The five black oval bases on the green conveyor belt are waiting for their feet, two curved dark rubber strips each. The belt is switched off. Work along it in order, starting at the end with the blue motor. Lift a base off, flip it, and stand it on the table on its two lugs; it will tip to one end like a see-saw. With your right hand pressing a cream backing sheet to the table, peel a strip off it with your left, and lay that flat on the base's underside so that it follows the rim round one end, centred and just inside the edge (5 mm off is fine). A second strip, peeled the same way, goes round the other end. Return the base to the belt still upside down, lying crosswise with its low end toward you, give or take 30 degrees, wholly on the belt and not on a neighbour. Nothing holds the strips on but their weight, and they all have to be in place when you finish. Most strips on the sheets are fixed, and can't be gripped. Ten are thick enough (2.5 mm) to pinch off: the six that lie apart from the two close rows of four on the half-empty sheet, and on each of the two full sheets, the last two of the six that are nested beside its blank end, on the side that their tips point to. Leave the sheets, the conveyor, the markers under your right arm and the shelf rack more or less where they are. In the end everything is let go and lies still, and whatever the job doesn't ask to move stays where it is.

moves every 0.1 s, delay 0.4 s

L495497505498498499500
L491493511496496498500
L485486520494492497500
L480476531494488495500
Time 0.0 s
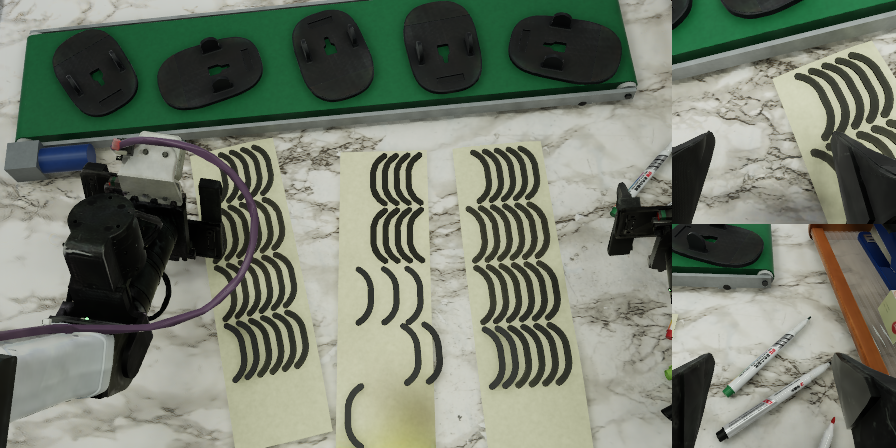C567 R567693340502511599600492499088 L436704349509538592598511486088

L474471535493485493500
L471473534490482493500
L473483525489484494500
L473488523488483494500
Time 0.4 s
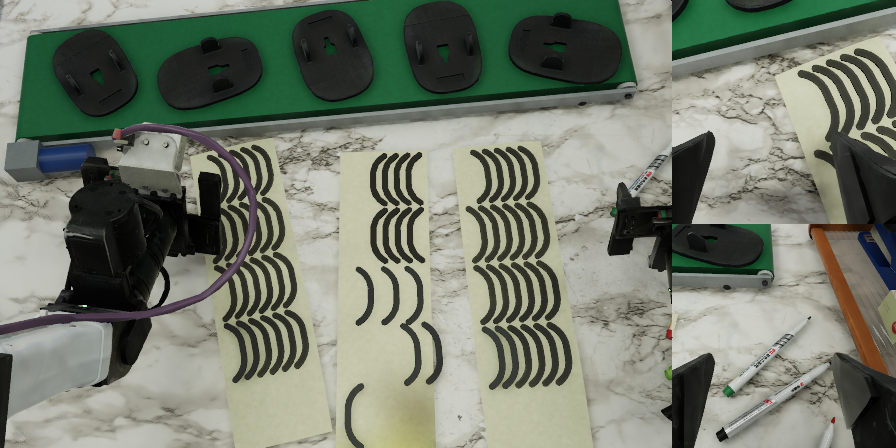C567 R567693340502511599600492499088 L435704351507543590599510487088

L472493521486482494500
L472493521487482495500
L470486525490480495500
L468484524490479495500
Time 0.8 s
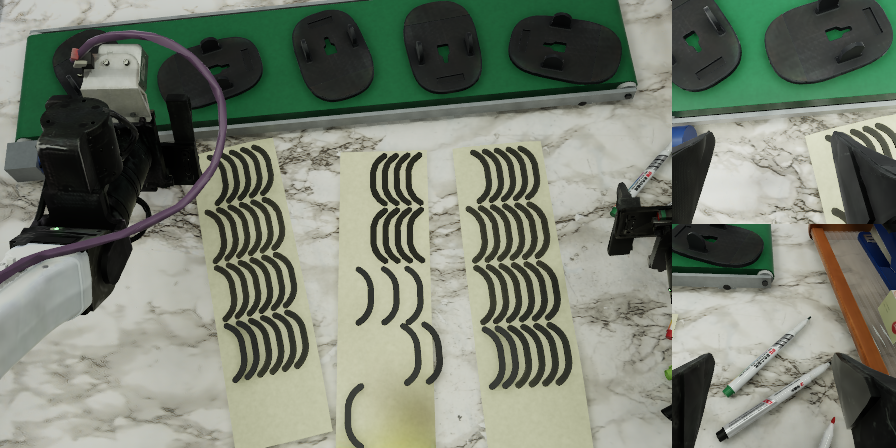C567 R567693340502511599600492499088 L429693364498546589600504500088

L470486522491480496500
L468484524492478496500
L467485523492477497500
L469487521493479497500
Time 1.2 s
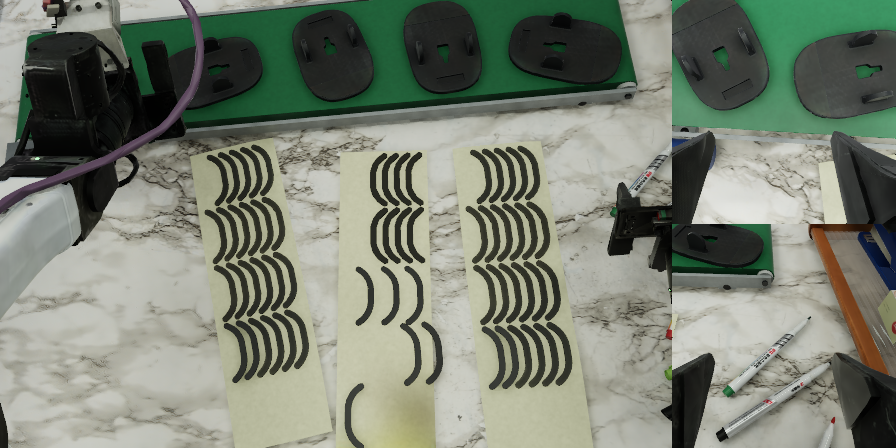C567 R567693340502511599600492499088 L423689372488555582599501514088

L466490523493477498500
L466495519493477498500
L469497517495479499500
L475509507496484500500
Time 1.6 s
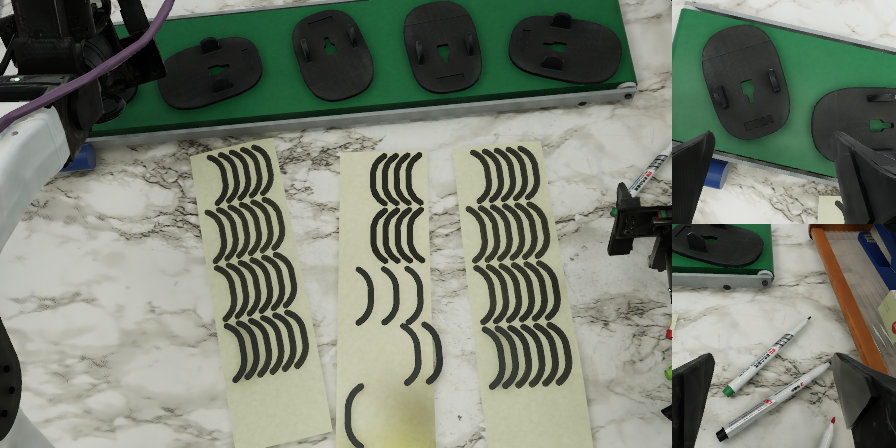C567 R567693340502511599600492499088 L417683382476561576595499530088

L481516499496488500500
L484517499498491500500
L485515501499492500500
L486511502500493501500
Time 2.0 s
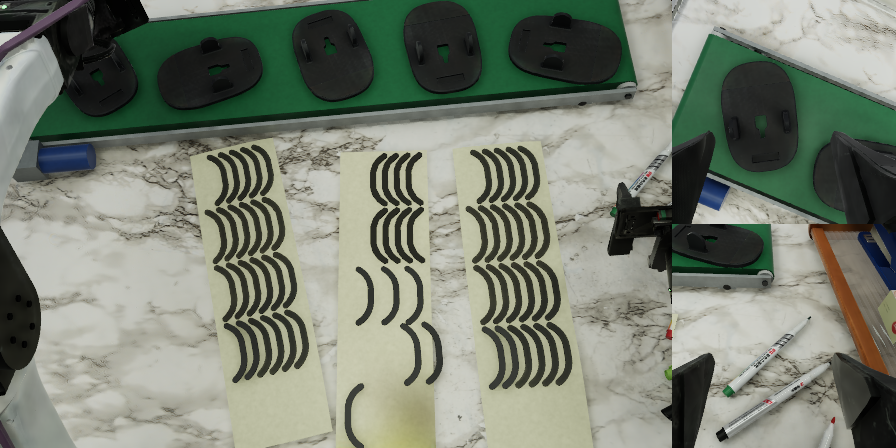C567 R567693340502511599600492499088 L410682391465564568589499546088

L487509502501494501500
L487508502502495501500
L488508502502495501500
L488510502502495501500
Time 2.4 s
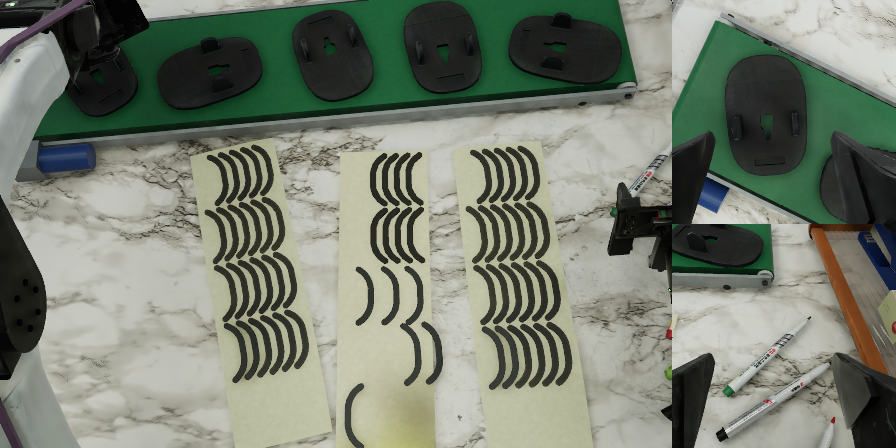C567 R567693340502511599600492499088 L409687391462567564587501550088

L488510503502495501500
L489509503502495501500
L489507503502495501500
L489504502503496501500
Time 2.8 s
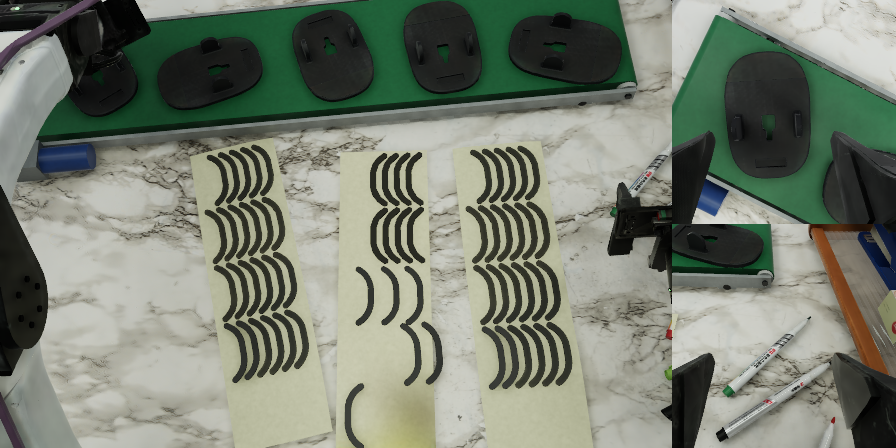C567 R567693340502511599600492499088 L408689391461567563586502551088

L489502502503496501500
L489501502502496501500
L489498503503496501500
L490497503503496501500
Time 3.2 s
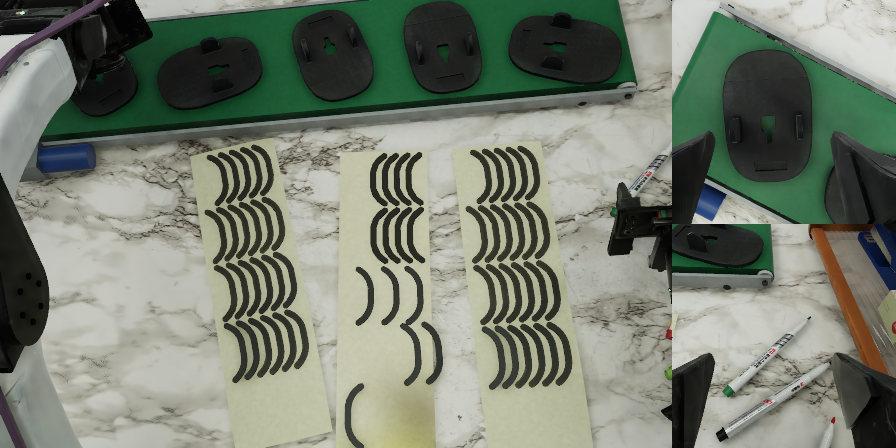C567 R567693340502511599600492499088 L408691391461567563586502551088

L493498503502497500500
L497500502
L500501501
hold
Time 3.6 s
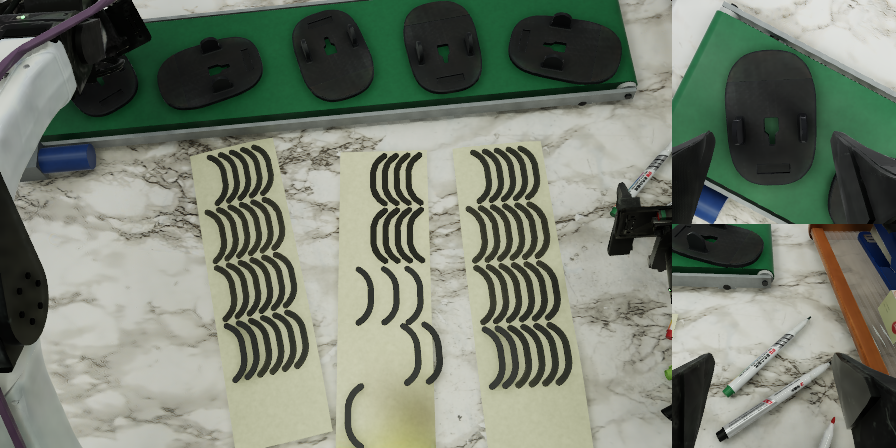C567 R567693340502511599600492499088 L407692391460567563585502553088

L501498501
L501497501
L501497501
L501497501
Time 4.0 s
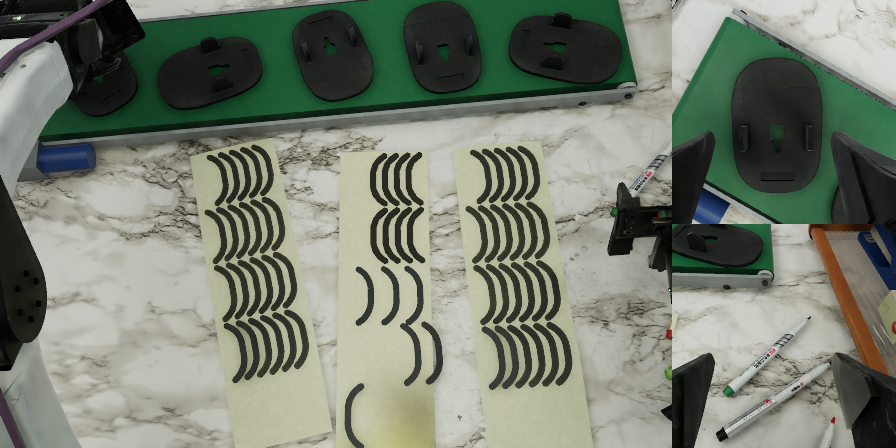C567 R567693340502511599600492499088 L405692391458566562584501555088

L501497501
L501497501
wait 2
L501501498
L501501498
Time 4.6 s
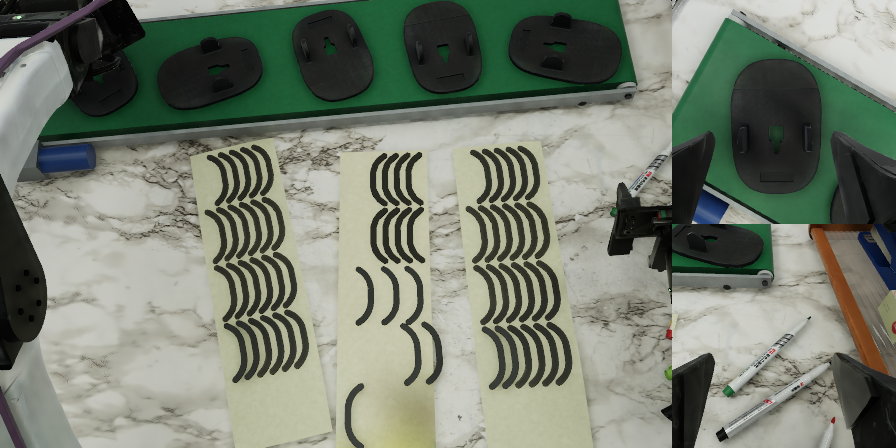C567 R567693340502511599600492499088 L405692392458566563584501555088

L503506497500500500500
L506511495501499500500
L506515495
L506518495
L504514498
L503511501504500501500
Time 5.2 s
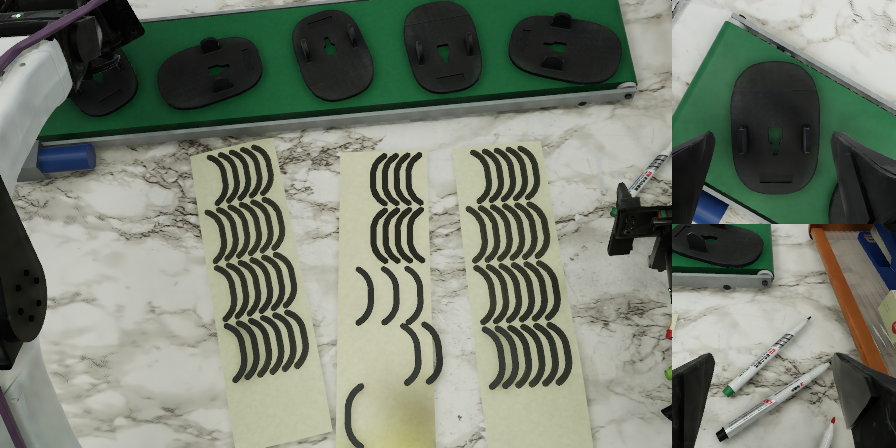C567 R567693340502511599600492499088 L405691392458565563584501555088

L503510501503500501500
L504512501
L504511501
L504511501
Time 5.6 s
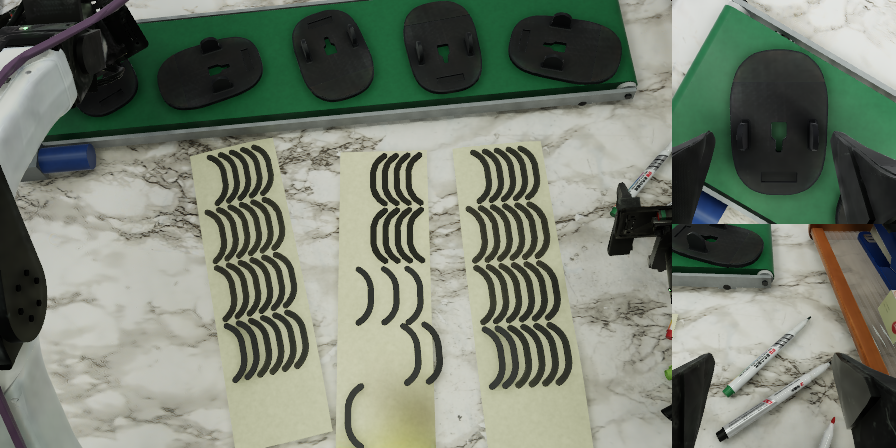C567 R567693340502511599600492499088 L405696390458566562583501556088

L504515499
L504516498
L504514498
L504512498
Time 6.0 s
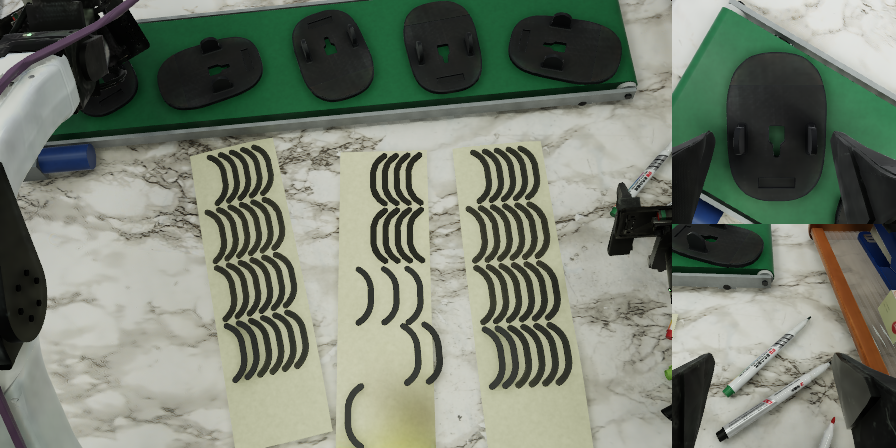C567 R567693340502511599600492499088 L405697391458565563583500556088

L504510498
L503509498
L504509498
L504508498
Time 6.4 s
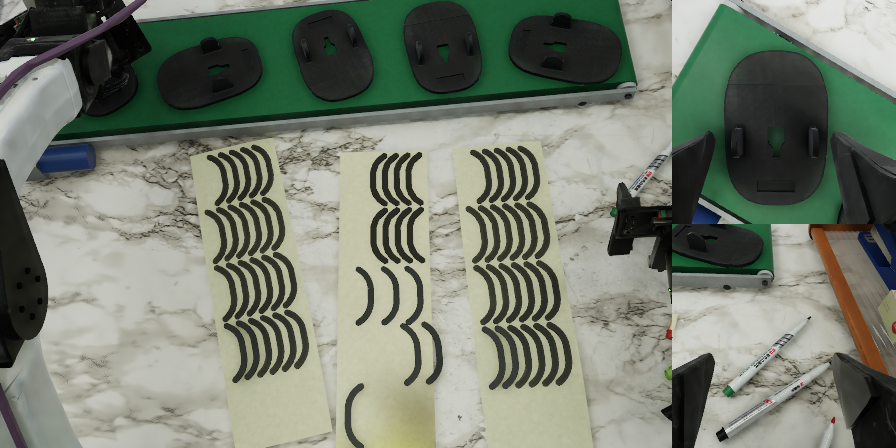C567 R567693340502511599600492499088 L405698391458565563583500556088

L503504500
L502502501
hold
hold
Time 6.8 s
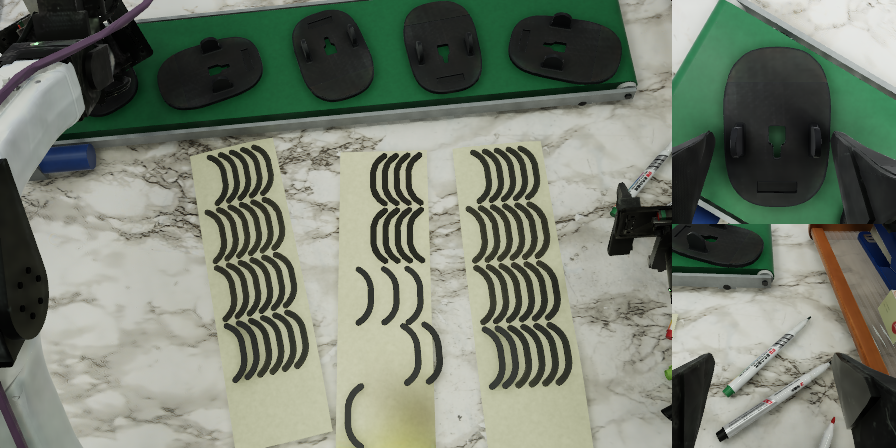C567 R567693340502511599600492499088 L405700390457565563583500556088

hold
hold
hold
L499501499500500500462
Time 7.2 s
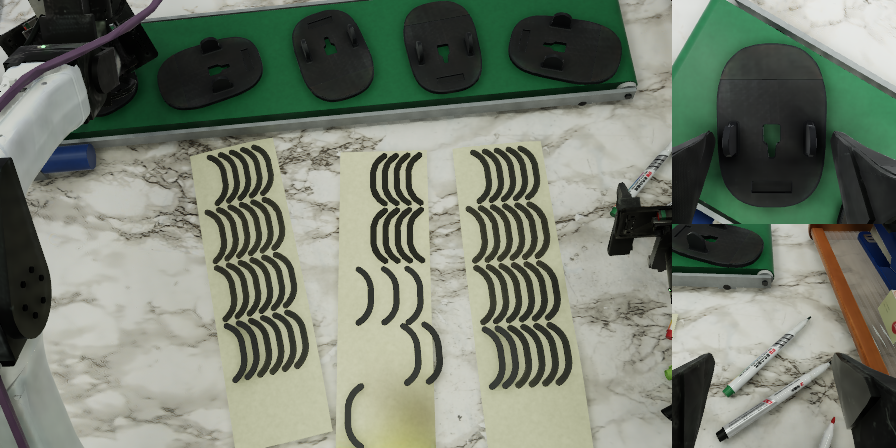C567 R567693340502511599600492499088 L406700391457564564583500556088

L500500499500500500462
L500500499500500500472
L501499500500500499486
R496497499499498498500 L500489500500500499486
R492493497497495496500 L500480500500500499486
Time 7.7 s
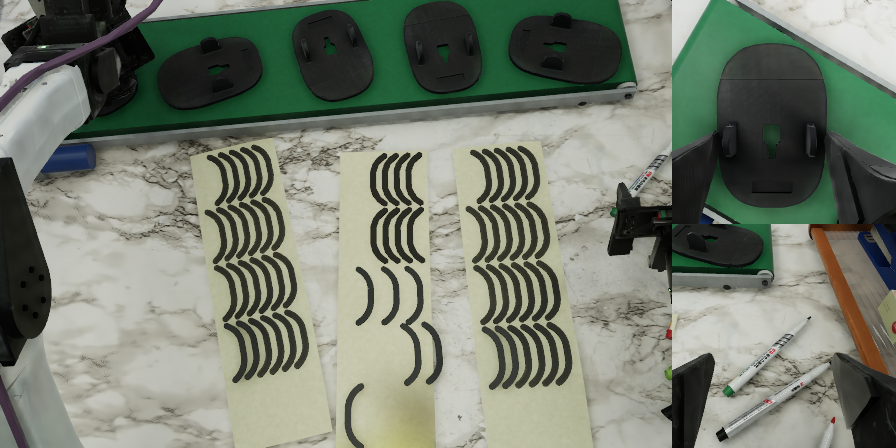C567 R567693340502511599600492499088 L406701391457564564583500556072

R489489495496493494500 L501465500
R485483495496490492500 L502450499
R485487497496490492500 L503448501
R483491497494488491500 L509443494500502496490
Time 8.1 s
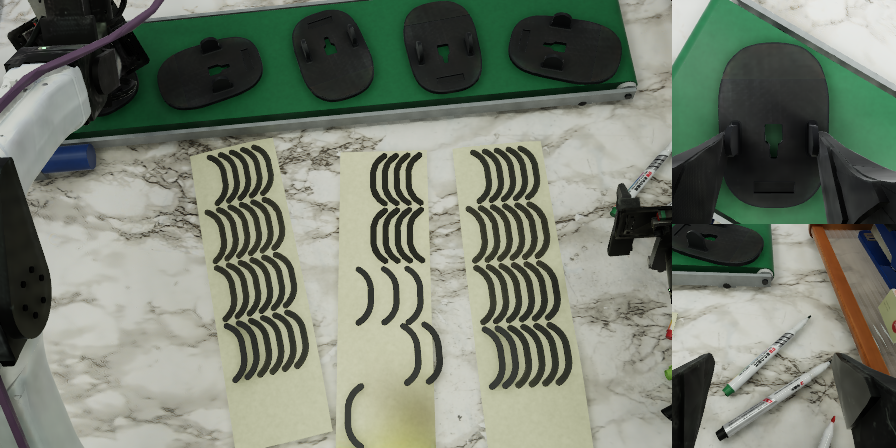C567 R567694340502513599600491499088 L406701390457564564583500556065

R481490498494487490500 L515440486498504493490
R479485498495485490500 L521434479497505490490
R482484500498488492500 L518440483499504491490
R481484499498487492500 L523444478498505489490
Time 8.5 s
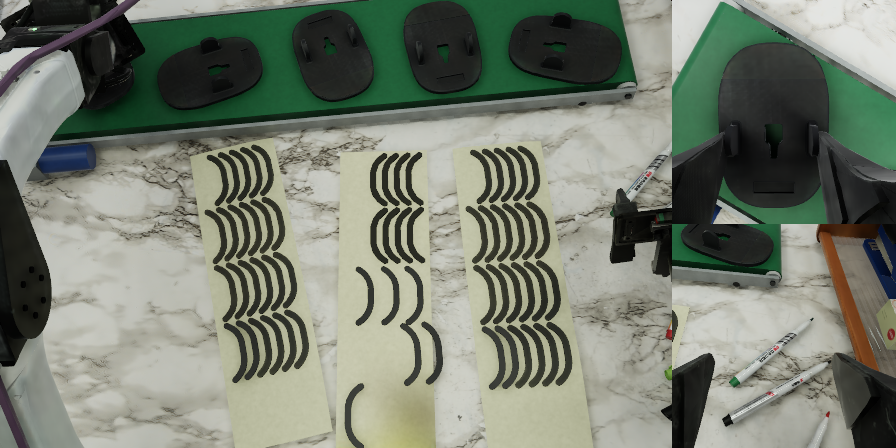C567 R565690338497515599599486505088 L406696390457566561583502556065

R480485497497485491500 L528452472495506486490
R477480496498483490500 L532457467493508484490
R475473496500481490500 L536455463492508482490
R474473495501480489500 L539453460493509481490
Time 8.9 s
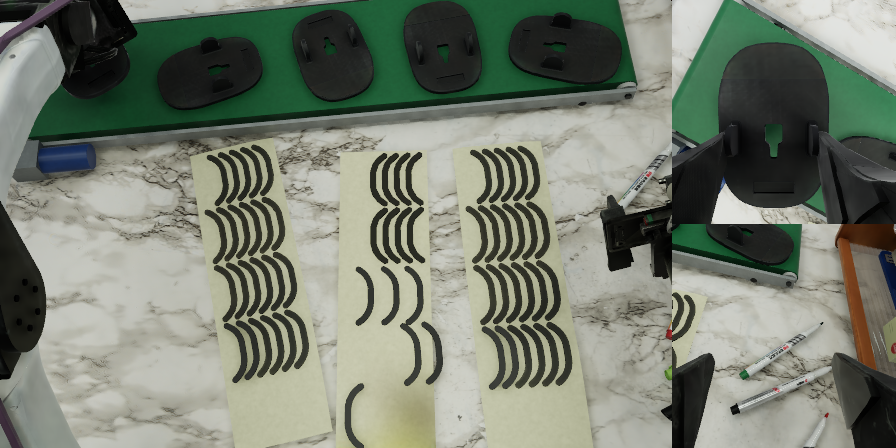C567 R561687336489520597597480516088 L409685387462571559584499555065

R475478494500481490500 L537454462494508482490
R475478492501480490500 L539457460493509481490
R474476492502479490500 L540459458493509480490
R476475493504480492500 L537462460493509481490
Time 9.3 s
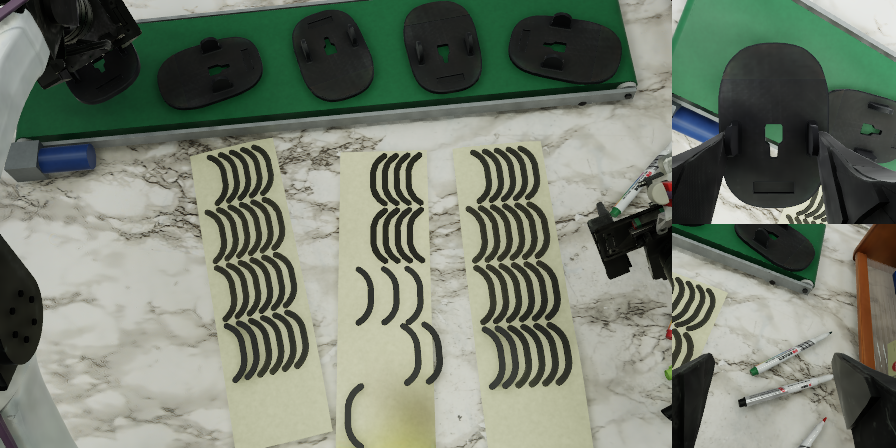C567 R557683335478524594592473529088 L416680380474581553586494551065

R475472493506479492500 L539461458493509480490
R474471492507479493500 L540459458493509479490
R475472492507480493500 L538460462495508480490
R474469492509480494500 L541459460495509479490
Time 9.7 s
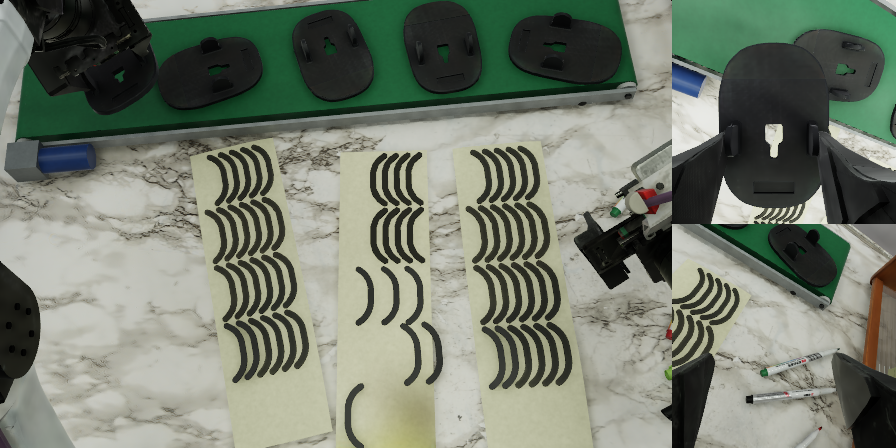C567 R552679333465528589583465543088 L425673372490588547587485547065

R473467491511479494500 L542458458494509478490
R476470491511481495500 L540459462495509479490
R475467491513480496500 L542458461495509478490
R474465491514479497500 L543458459495510477490
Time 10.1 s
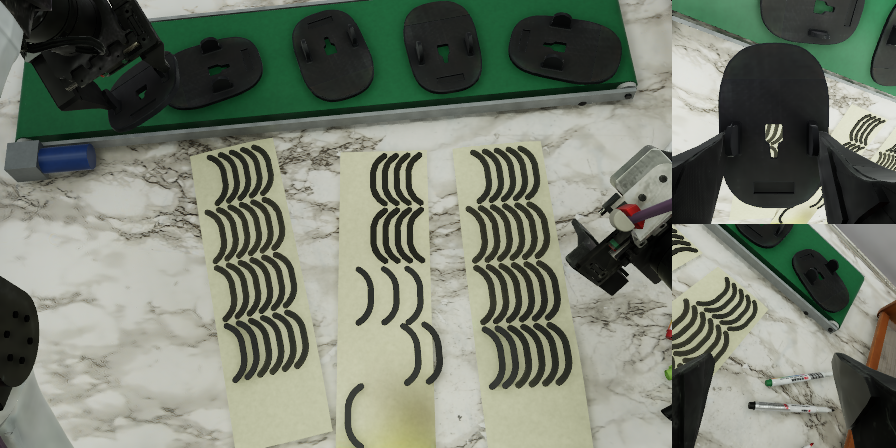C567 R546675331453528584573459555088 L433669363506592538587476544065

R476466492513481498500 L540459462495509478490
R474464491515481498500 L542457462496509477490
R473463489517481499500 L544455461496509475490
R476465490516482499500 L540458464496508477490
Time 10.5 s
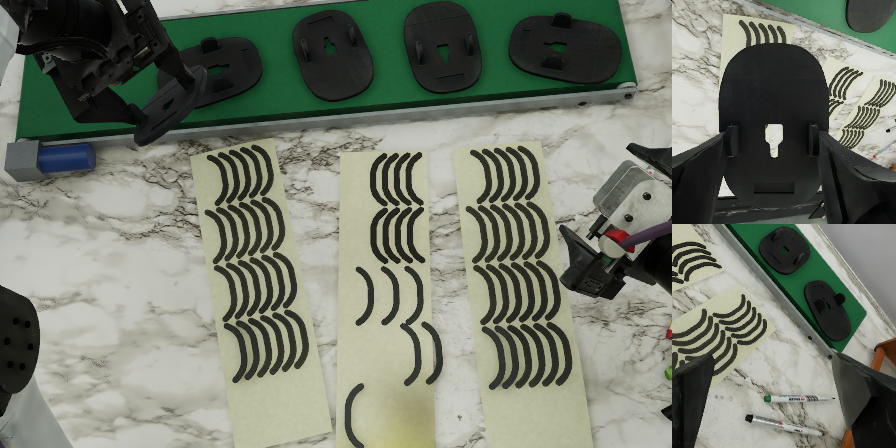C567 R541670328441525577561451562088 L442664356523593530585466541065

R476461491519482500500 L543457462495509476490
R475456491522482501500 L544457461494509474490
R477457493521485502500 L540459465495508477490
R476456492523485503500 L542457464495509475490
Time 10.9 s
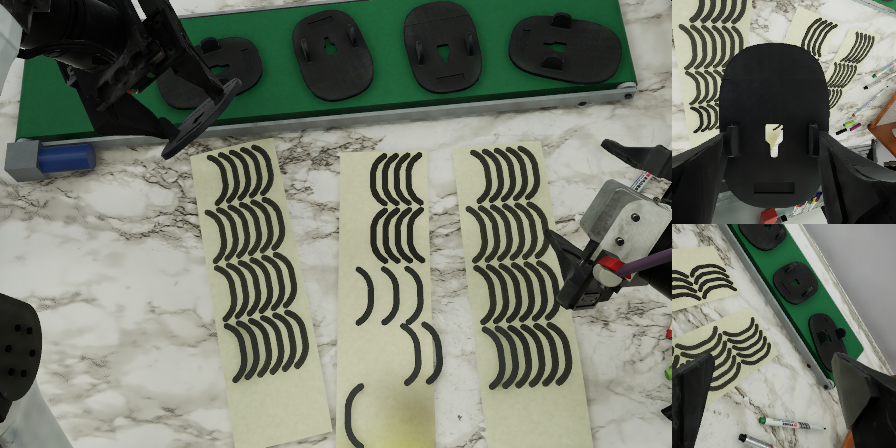C567 R536666326431521569550445567088 L452659349539589523581455538065

R476455491524485504500 L543456462494509473490
R479459492522487504500 L538459465495508475490
R478462491523487505500 L540458463494508474490
R477465490523487505500 L542456465495508472490
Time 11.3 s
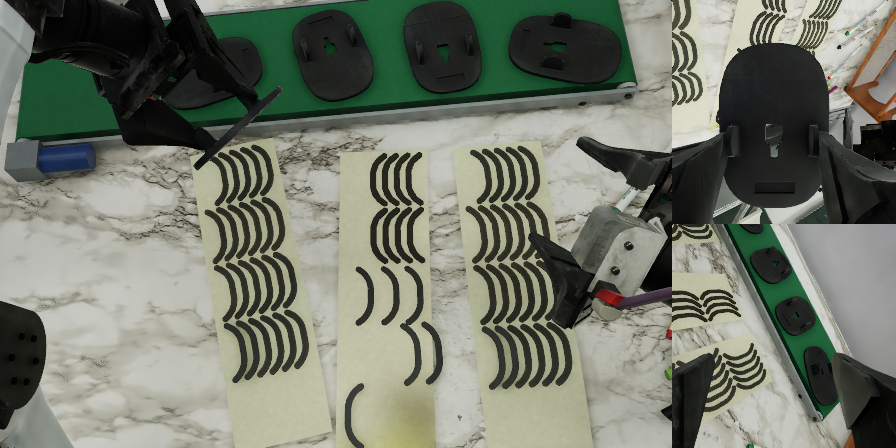C567 R530661323422514561541437566088 L461654344554583515575444536065

R480471491520489504500 L537458469496507475490
R480474489520490505500 L539457470497508473490
R481476489520491505500 L537456472498507473490
R483479490518492505500 L533458473498507474490
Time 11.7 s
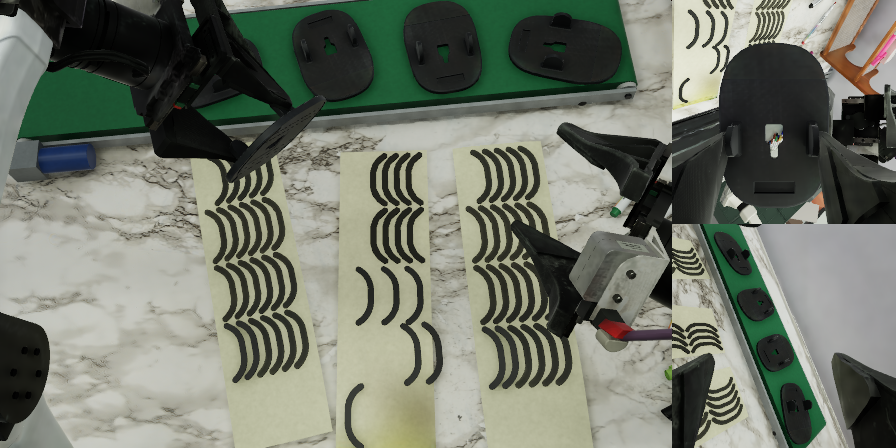C567 R525652322416501554536427558088 L471649337568573506567435536065

R481479493516494504500 L530458475498507476490
R482479495514496504500 L525458478500506478490
R481481496512497504500 L521461479500505480490
R485482498510498504500 L517464480500505482490
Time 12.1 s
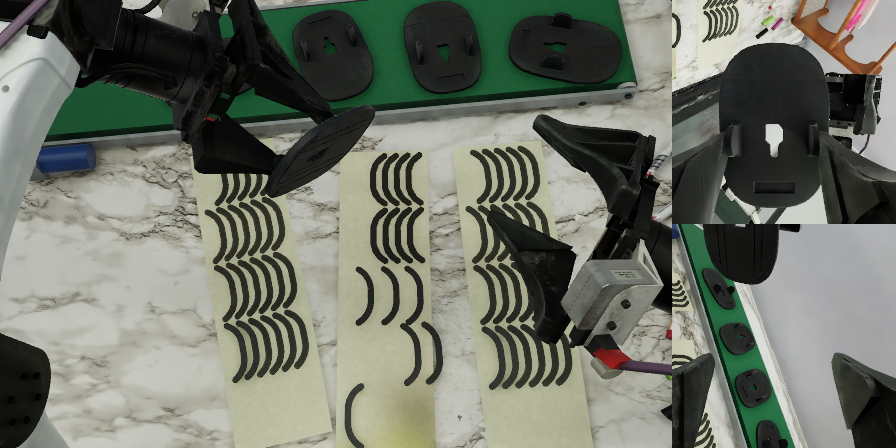C567 R520647320411490545534420549088 L481645332579561499557427538065

R491482501508501503500 L512465482501505484490
R493482503507502503500 L509467484501505486490
R493482504506502503500 L507470483501505487490
R491481505505502503500 L507471482500505487490
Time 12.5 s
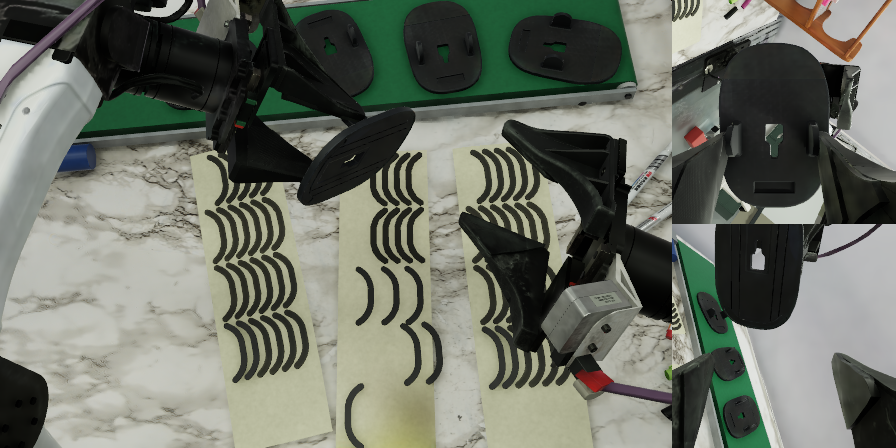C567 R514644318409484538532416543088 L488642329586551496549422539065

R490481506505502503500 L507470480500505487490
R490480506505502503500 L507469480501506487490
R493481506504502502500 L505469481502506488490
R496483506504502502500 L503471482502505489490
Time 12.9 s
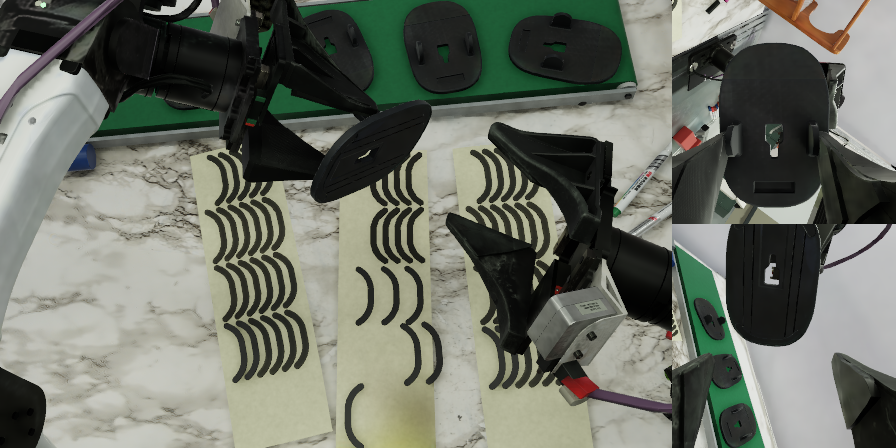C567 R511644317409483537533415541088 L491640328589546495544419539065

R498483505504502502500 L501473483501505491490
R498487504503501502500 L500475483501505491490
R498488504503501502500 L500474483502505492490
R498488503503501502500 L500475483502505492490
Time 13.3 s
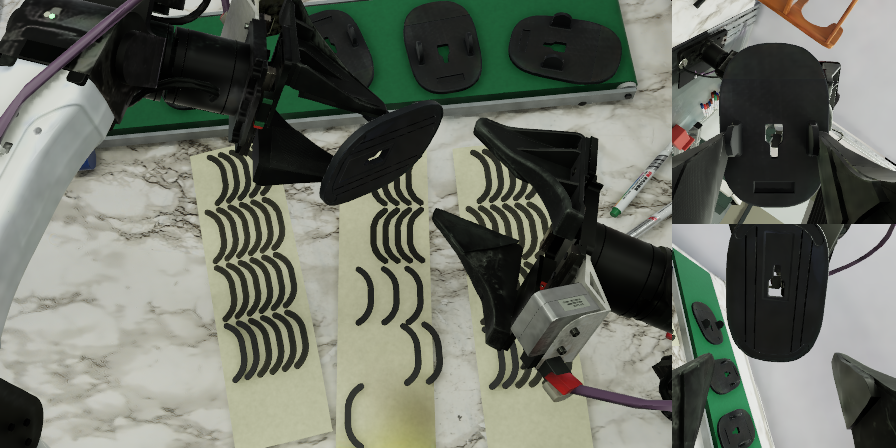C567 R509643318409482537533415540088 L493639327590542494541418539065

R498488503503501502500 L500476484502505492490
R499490501 L500481487501504494490
R500494501 L501489492499503496490
L501497498
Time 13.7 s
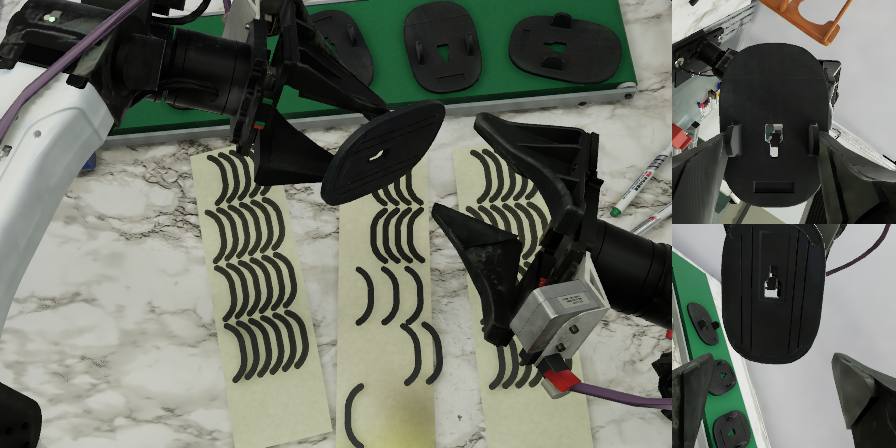C567 R509642319409481537534414539088 L493637327591541494540417539065

hold
L500502502
L500503503
L500503503
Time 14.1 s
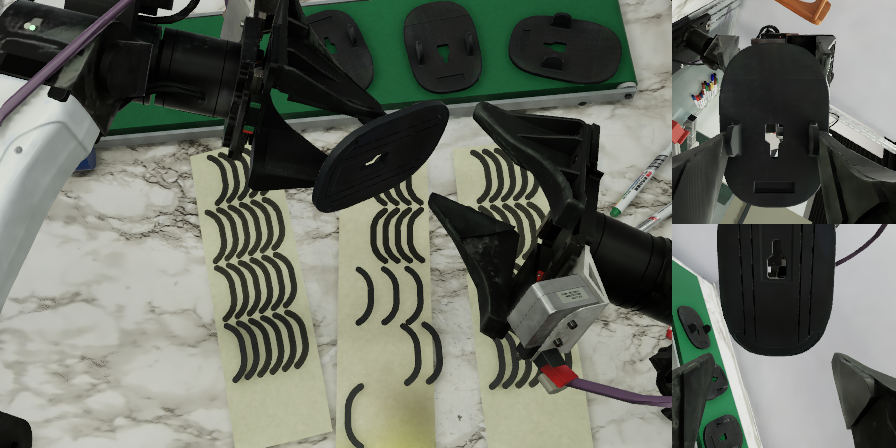C567 R508639319410479537535414537088 L493632323593535492536414536065

L500504503
L500504503
L500505503
L501504503
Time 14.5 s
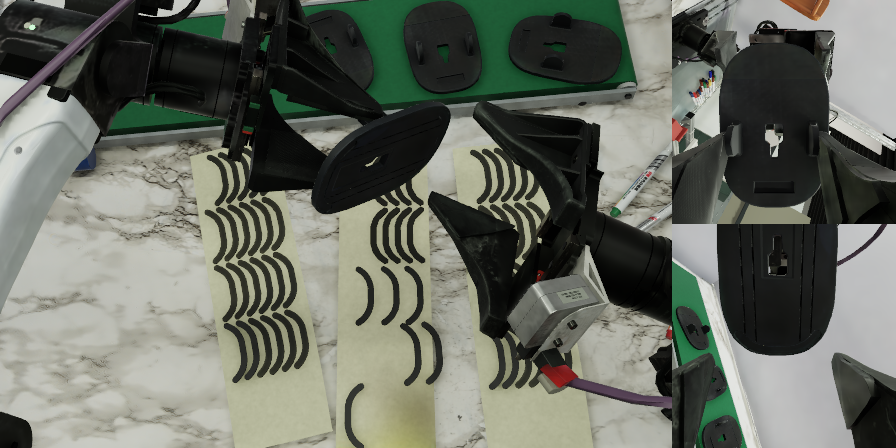C567 R508639319410479537535414537088 L493631322593535491535414536065

L500503502
hold
hold
hold
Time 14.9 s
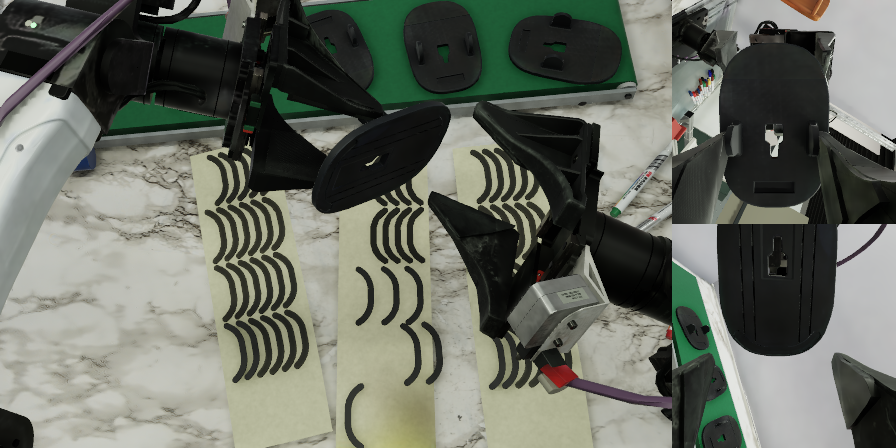C567 R508639319410479537535414537088 L493631323593535490536414537065

R499501502
R499501505499500499500
R498502507
R498500508498499500500
R497501508
R497501507
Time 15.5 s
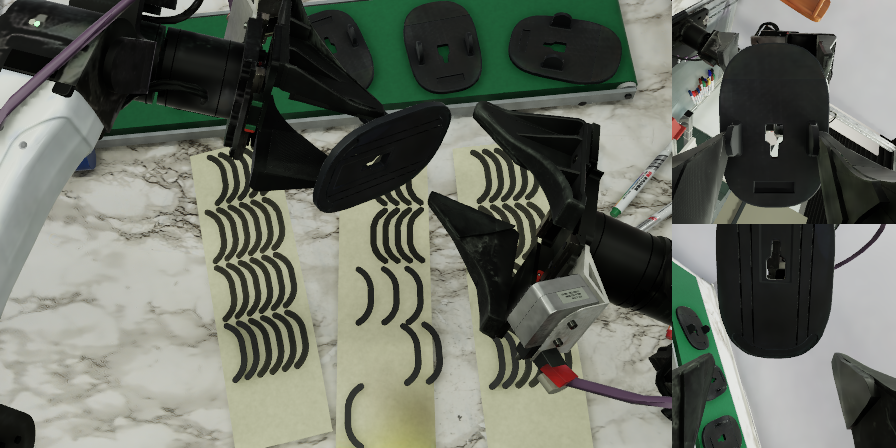C567 R508639319410479537535414537088 L493632323593535490536415538065

R497499507
R497498506498499500500
R494496505
R492496503
